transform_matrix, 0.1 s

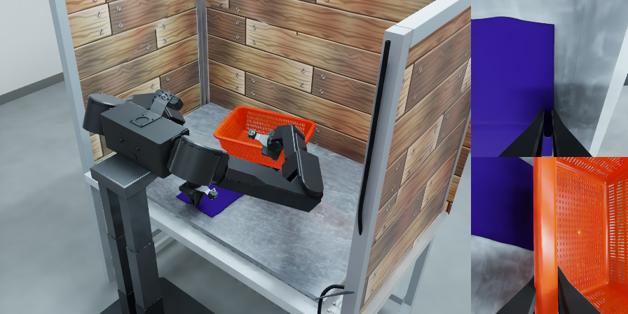R 502 -85 153, 30 54 -78, 85 22 48, 14. L 217 33 22, 0 0 -100, -100 1 0, 8. Camera -787 -993 1208, 64 53 -56, 64 -77 0
right matrix: -0.438 0.846 0.303 0.502 0.808 0.224 0.544 -0.085 0.393 0.483 -0.782 0.153; gripper: 0.014
left matrix: -0.013 -1.000 -0.003 0.217 -1.000 0.013 0.005 0.033 -0.005 0.003 -1.000 0.022; gripper: 0.008

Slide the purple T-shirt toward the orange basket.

right matrix: -0.438 0.846 0.304 0.502 0.809 0.224 0.543 -0.085 0.392 0.484 -0.783 0.153; gripper: 0.000
left matrix: -0.015 -1.000 0.003 0.218 -1.000 0.015 0.001 0.031 -0.001 -0.003 -1.000 0.025; gripper: 0.000
